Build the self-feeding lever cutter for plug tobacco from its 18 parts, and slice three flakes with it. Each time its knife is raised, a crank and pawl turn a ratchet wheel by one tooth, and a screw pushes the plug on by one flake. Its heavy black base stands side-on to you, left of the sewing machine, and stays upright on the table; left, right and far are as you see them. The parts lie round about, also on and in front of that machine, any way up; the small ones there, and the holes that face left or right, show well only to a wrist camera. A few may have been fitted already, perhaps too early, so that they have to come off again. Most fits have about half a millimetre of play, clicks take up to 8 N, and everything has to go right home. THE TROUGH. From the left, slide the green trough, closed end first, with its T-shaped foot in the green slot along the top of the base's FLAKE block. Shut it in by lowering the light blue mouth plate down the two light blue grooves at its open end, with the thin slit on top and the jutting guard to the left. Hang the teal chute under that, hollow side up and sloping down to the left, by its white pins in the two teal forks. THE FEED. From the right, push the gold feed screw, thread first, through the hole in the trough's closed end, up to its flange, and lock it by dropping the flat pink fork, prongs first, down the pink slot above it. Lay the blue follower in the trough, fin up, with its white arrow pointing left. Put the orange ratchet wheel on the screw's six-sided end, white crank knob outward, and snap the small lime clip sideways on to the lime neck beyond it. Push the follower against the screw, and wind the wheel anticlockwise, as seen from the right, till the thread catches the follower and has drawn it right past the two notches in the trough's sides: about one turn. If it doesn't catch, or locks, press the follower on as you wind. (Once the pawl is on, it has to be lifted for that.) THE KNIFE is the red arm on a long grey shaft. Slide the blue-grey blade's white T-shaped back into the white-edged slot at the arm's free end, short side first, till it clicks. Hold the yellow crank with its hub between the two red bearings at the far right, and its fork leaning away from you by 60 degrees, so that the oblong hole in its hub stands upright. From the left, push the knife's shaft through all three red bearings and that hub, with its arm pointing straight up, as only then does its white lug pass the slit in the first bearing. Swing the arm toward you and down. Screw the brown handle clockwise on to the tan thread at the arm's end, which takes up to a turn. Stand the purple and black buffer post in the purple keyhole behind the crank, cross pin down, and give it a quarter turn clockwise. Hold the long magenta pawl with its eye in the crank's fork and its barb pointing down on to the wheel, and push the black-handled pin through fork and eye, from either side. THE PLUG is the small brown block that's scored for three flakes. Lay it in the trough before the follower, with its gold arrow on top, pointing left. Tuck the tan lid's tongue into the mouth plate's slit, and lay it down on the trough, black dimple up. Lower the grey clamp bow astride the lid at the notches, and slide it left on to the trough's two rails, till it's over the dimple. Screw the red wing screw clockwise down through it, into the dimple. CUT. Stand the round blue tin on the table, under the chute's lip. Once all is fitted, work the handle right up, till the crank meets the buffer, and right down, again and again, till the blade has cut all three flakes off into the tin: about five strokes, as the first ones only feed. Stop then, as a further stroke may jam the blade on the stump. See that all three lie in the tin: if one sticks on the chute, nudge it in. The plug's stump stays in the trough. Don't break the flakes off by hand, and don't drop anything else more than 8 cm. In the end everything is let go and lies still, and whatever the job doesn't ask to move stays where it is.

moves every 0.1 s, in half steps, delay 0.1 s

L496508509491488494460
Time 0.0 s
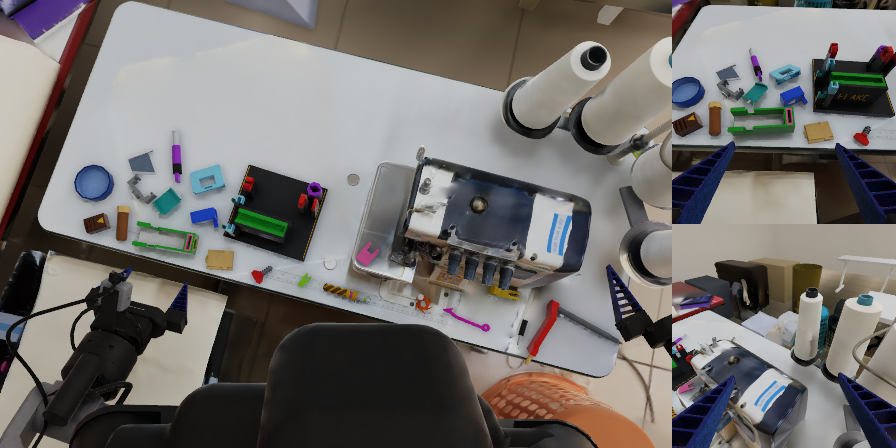C579 R601692281464527589592498538104e597645163 L420758277522559578597497475103e395675172

L491516518481478485460
L493512528481474483464
L493514526481474485482
L495512525483474485493
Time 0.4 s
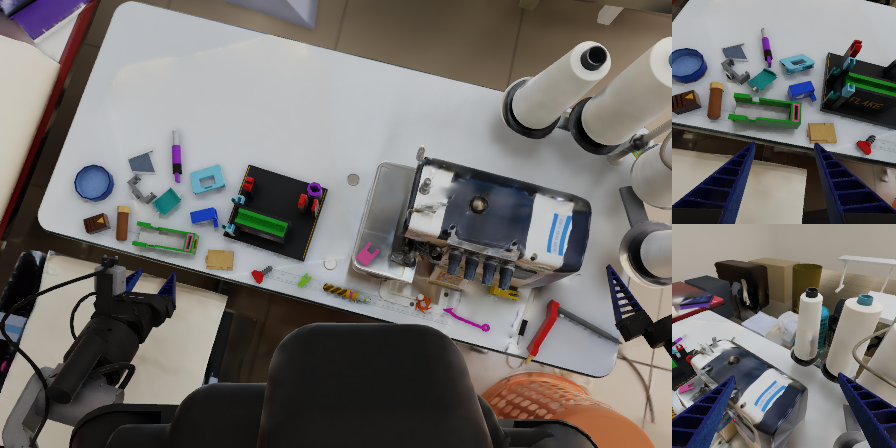C579 R601692281464527589592498538104e597645163 L418761280516568572599486492058e397681173

L495512525483472485500
L494512523481472487500
L494512523481472487500
L495510525481472487500
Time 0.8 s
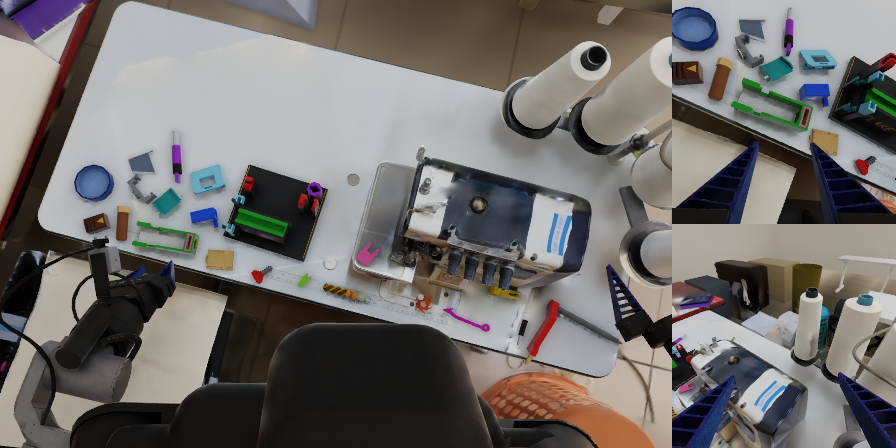C579 R601692281464527589592498538104e597645163 L417765284508577563595475518055e401693179

L494512523482470489500
L494512521482470491500
L495512519482470489500
L496510521482470491500
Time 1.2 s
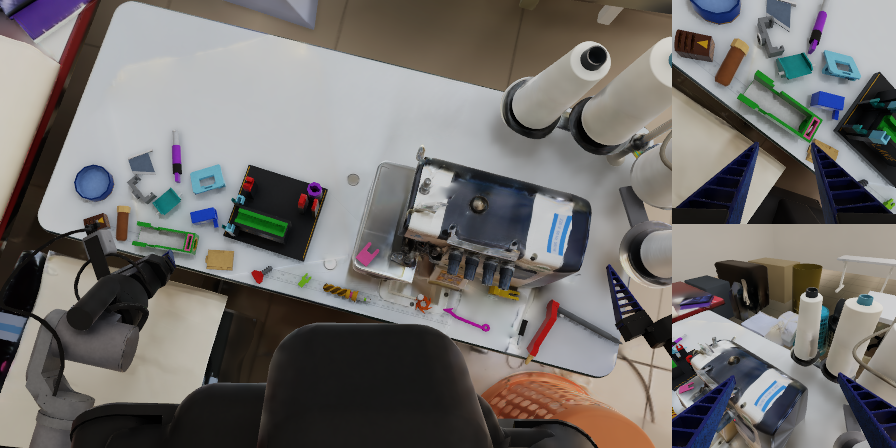C579 R601692281464527589592498538104e597645163 L416768287502585552586472543055e403702188

L496510521482470491500
L499510518482470491500
L499512516482470491500
L499512516482470493500
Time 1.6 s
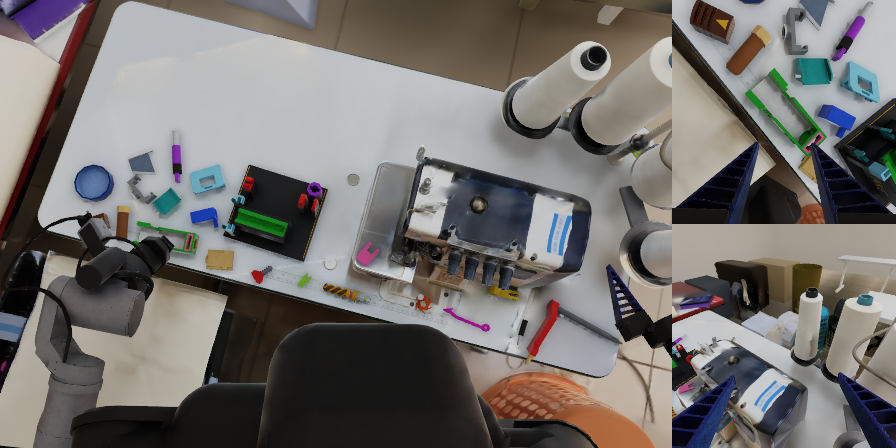C579 R601692281464527589592498538104e597645163 L415771290497592540572474565055e405708200

L499510516480468493500
L503510516480468493500
L503508516482470493500
L503510514482470493500
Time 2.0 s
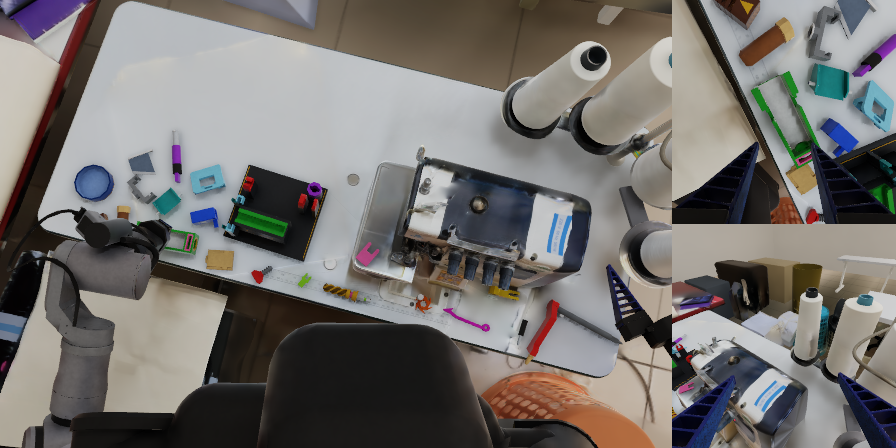C579 R601692281464527589592498538104e597645163 L415773293494597525553482583055e408712213

L501508514482470493500
L500504510489482496500e489492539
L499502508489484498500e484488534
L499506506487480498500
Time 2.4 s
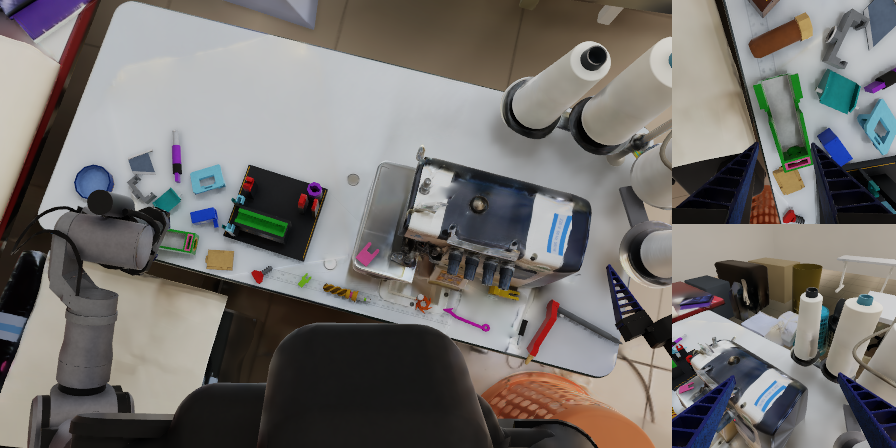C579 R601692281464527589592498538104e597645163 L414774295494599514537489592055e409713222

L504504509487480496500
L503504507487478496500
L502504510487476496500e489484541
L501504508487480498500e481480538
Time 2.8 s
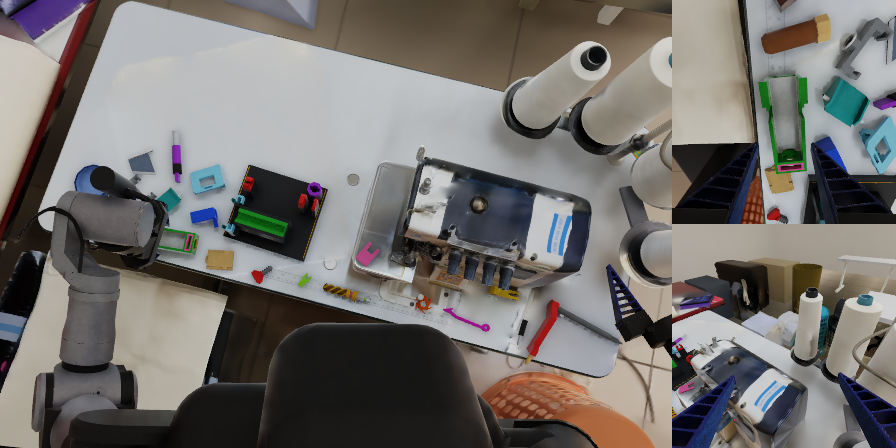C579 R601692281464527589592498538104e597645163 L415775296496600504521497598055e409712229

L497502505494492501500
hold
hold
hold
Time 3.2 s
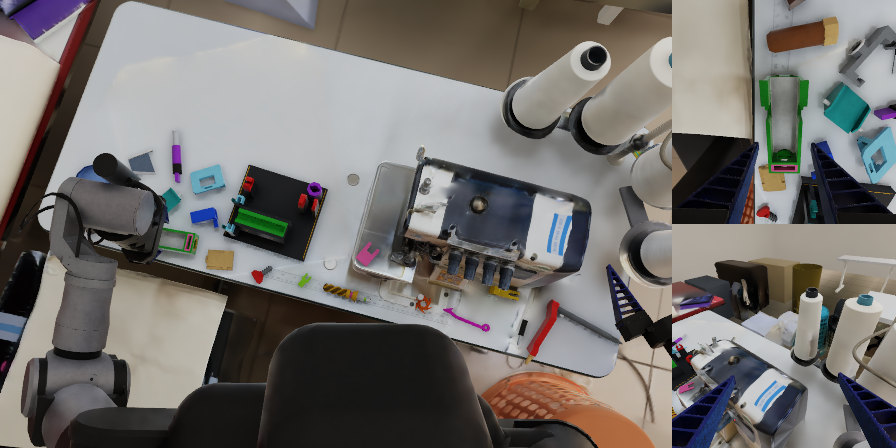C579 R601692281464527589592498538104e597645163 L415776297495600501517499598055e407710233

L500514498
L500524498
L499524496
L500518498e484490501
L500516500e480486504
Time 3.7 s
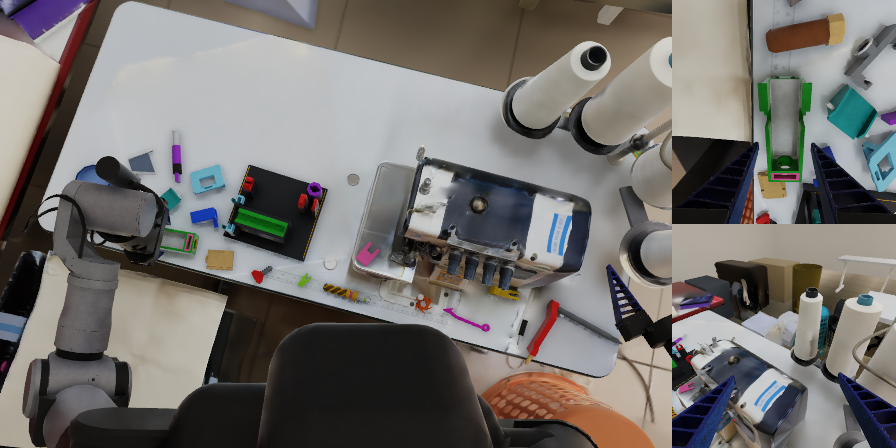C579 R601692281464527589592498538104e597645163 L415779297496600501517499598055e408710232

L496514499498498500500
L500508500
L501506504
L503508504
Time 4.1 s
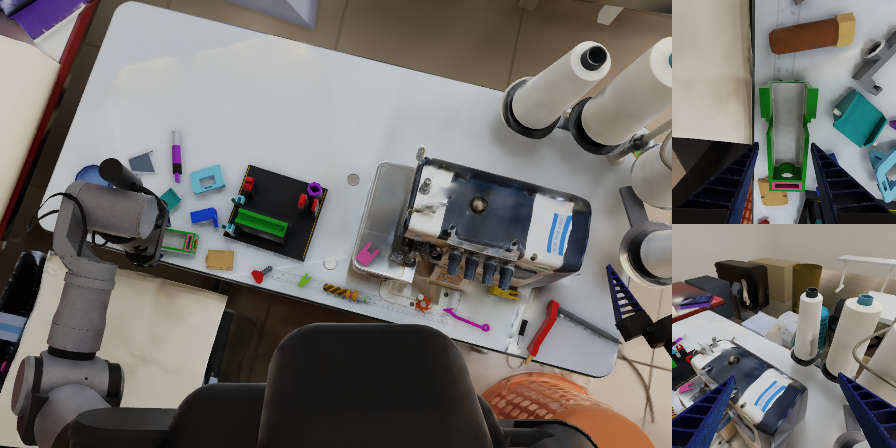C579 R601692281464527589592498538104e597645163 L414782296496600500516500599055e405708233

L503510504e486490503
L502510502e484488503
L498506502
L502504502502502500460
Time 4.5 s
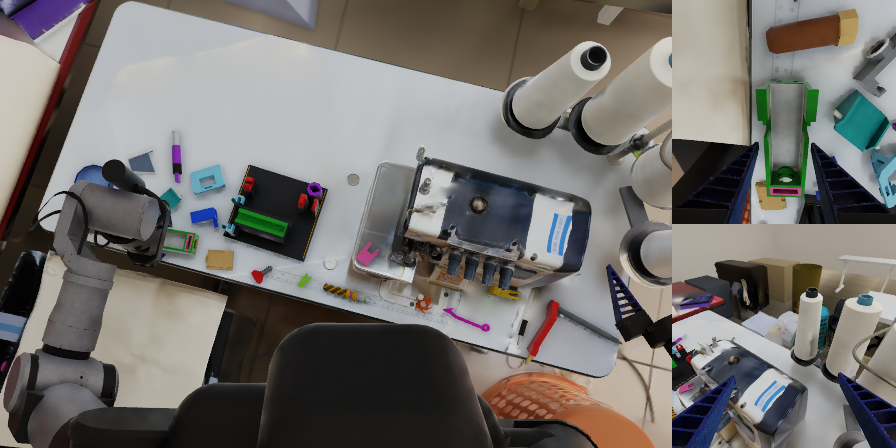C579 R601692281464527589592498538104e597645163 L415784296496600500516500599055e404707233

L500500502502500500460
L500500500500500500460
L500500500500500500461
L500500500500500500461
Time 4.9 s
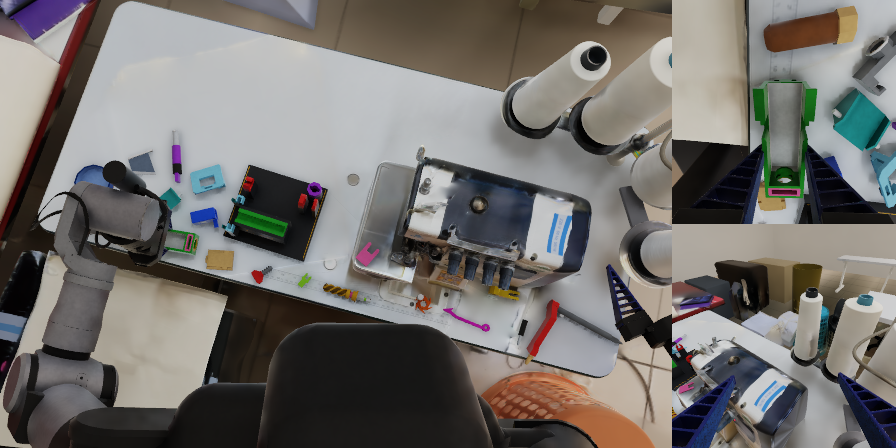C579 R601692281464527589592498538104e597645163 L415784297496600501517500599040e404707233

L500500500500500500461
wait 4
L507478505
L514456512500504500490
L539436533502508498490
L559430544499510494490
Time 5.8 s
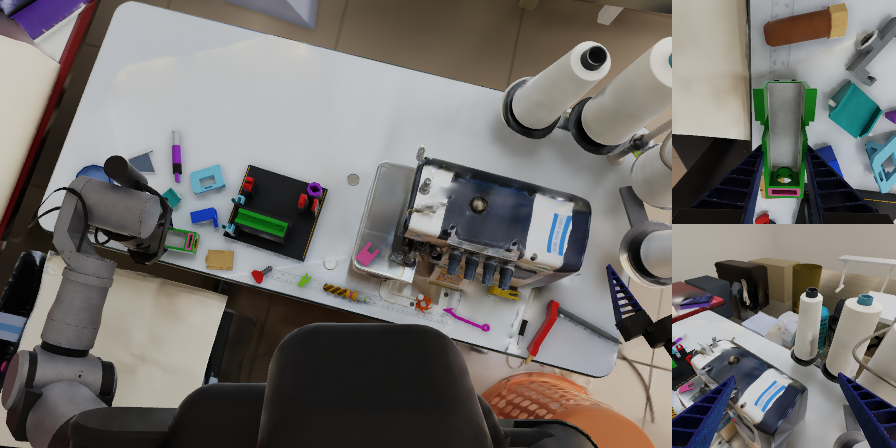C579 R601692281464527589592498538104e597645163 L418777298496600500519501598040e404705237

L575426551501514494490e501466571
L576428549501514496490e499460573
L558458536502510502490
L544488520503506504490
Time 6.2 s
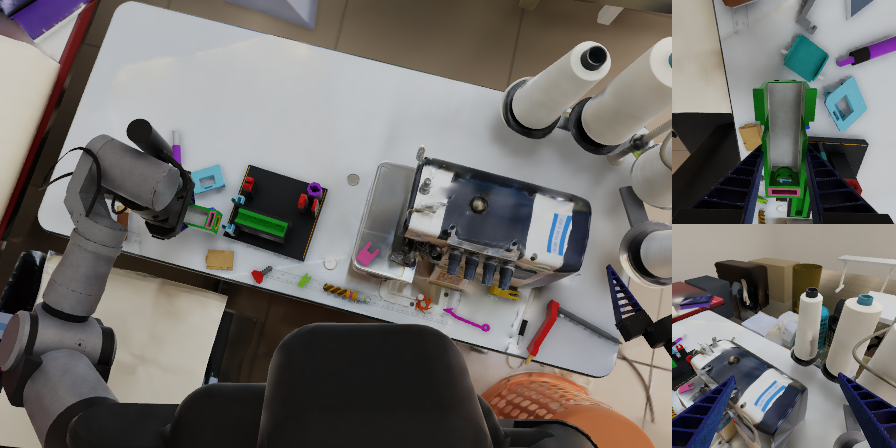C579 R601692281464527589592498538104e597645163 L432764307499600501527499596040e405701248

L534504508e502484524
L526502509500504502490e495476525
L516500509
L518500507
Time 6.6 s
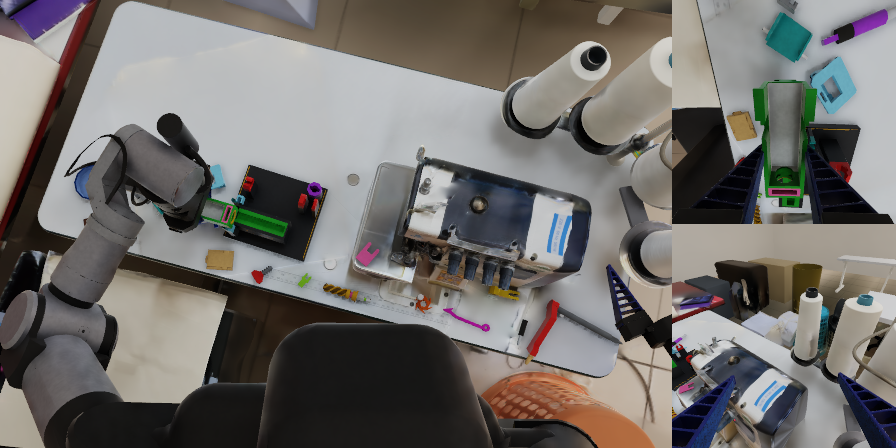C579 R601692281464527589592498538104e597645163 L438765309497600501529500596040e406698253

L516500507500502502490
L511500506e491476518
L511500504e485472517
L505498507
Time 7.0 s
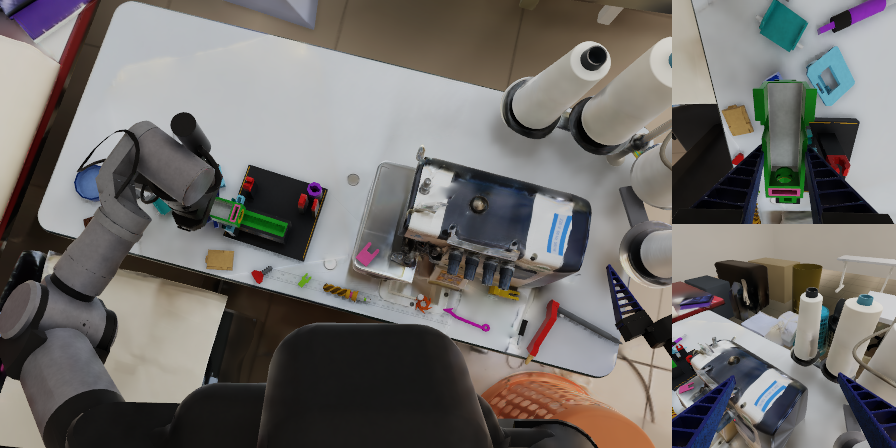C579 R601692281464527589592498538104e597645163 L440765309497600500529501596040e406697255

L511500504
L511500504
L507500503e494484509
Le491484508
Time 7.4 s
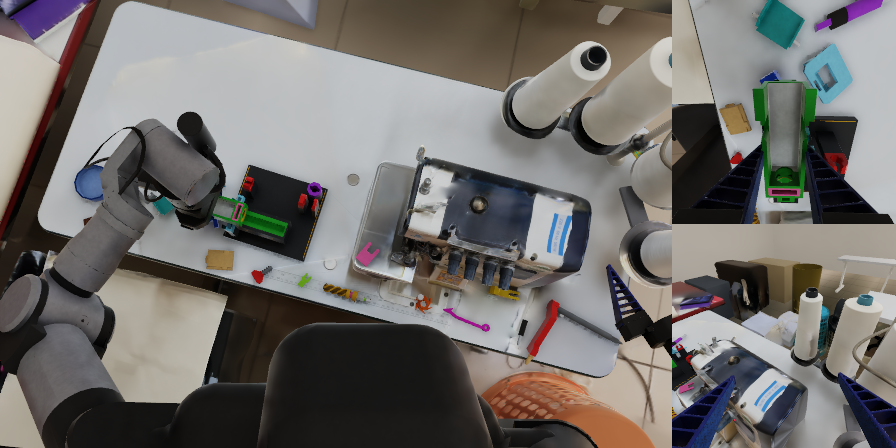C579 R601692281464527589592498538104e597645163 L442765310497600500529501596040e406695257

L497498505
hold
hold
hold
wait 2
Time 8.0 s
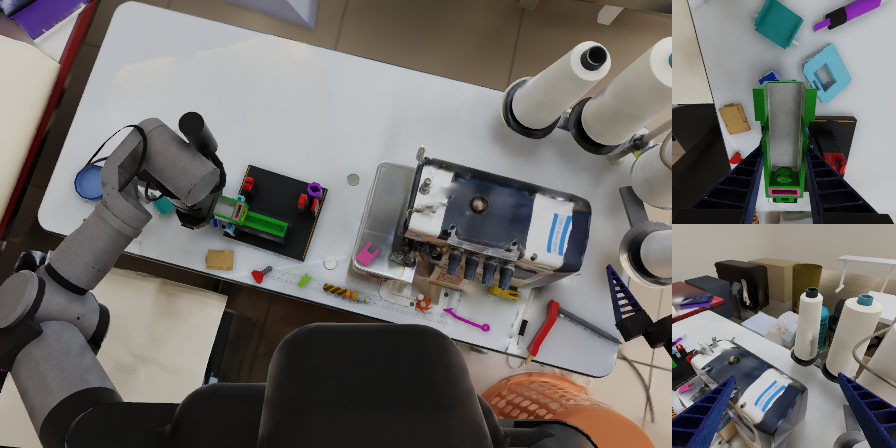C579 R601692281464527589592498538104e597645163 L442765310496600501530500595040e405693257

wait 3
L500508498
L500514498
L498520498
L500520498
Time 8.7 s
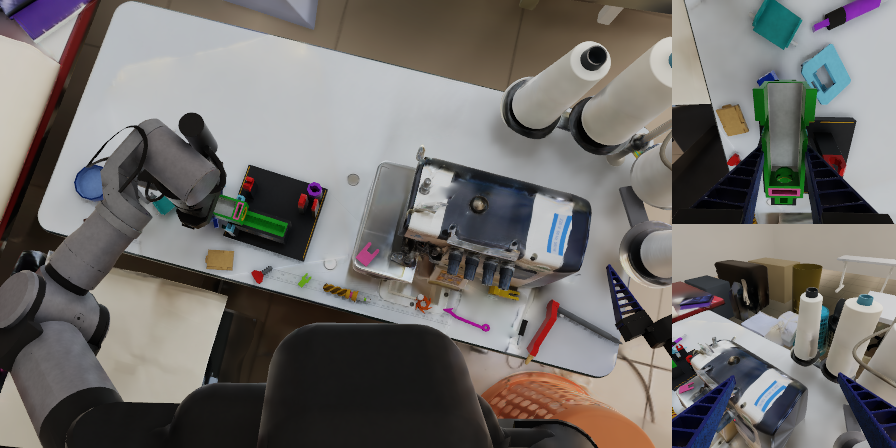C579 R601692281464527589592498538104e597645163 L442766310497600501530500596040e405693257

L501514496e495490505
L505508495e493486507
L504502499
L510502498
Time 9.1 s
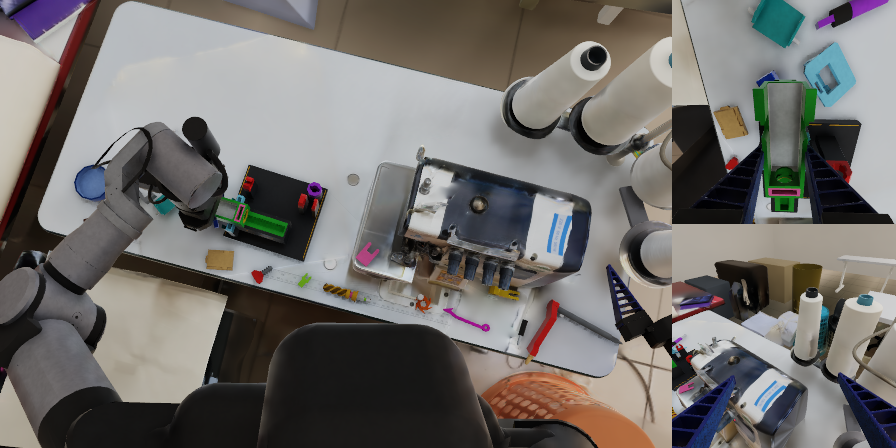C579 R601692281464527589592498538104e597645163 L442769310496600501529500596040e404692258

L511502496
L507500497
L507500497
L507500497e499490508
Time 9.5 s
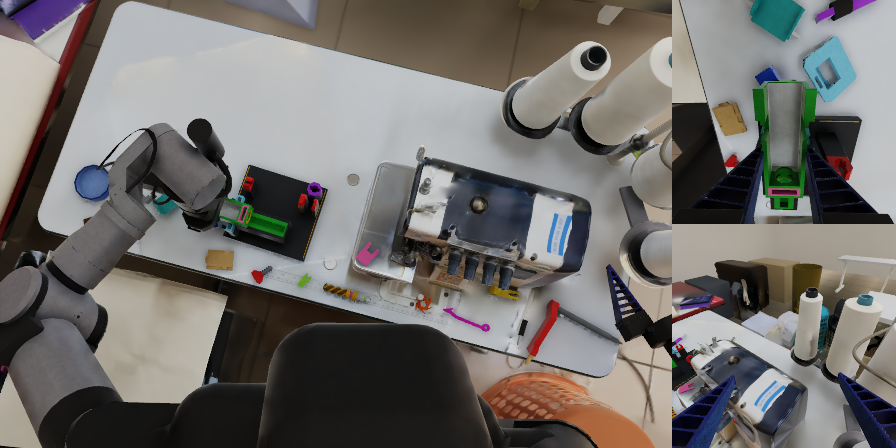C579 R601692281464527589592498538104e597645163 L444769310497600501529500596040e405692258

L507500497e498488509
hold
hold
hold
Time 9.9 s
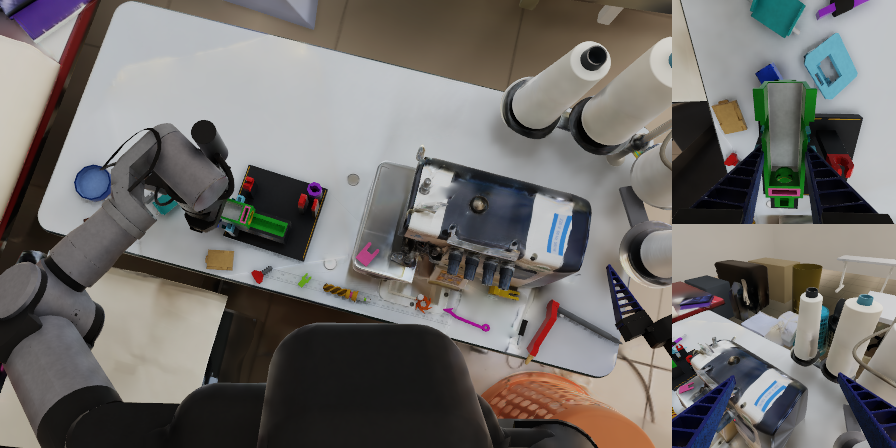C579 R601692281464527589592498538104e597645163 L444769309496600501529500596040e405691259

hold
L517500495
L533500490500502502490
L540500486
L538500487
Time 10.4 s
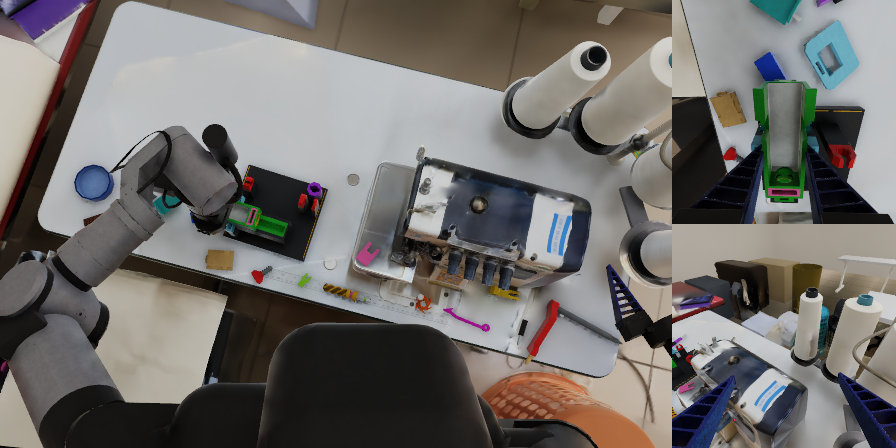C579 R601692281464527589592498538104e597645163 L450769308496600501530500595040e407692260

L538500487
L538500487
L538500487e513496514
L533500490e511492514
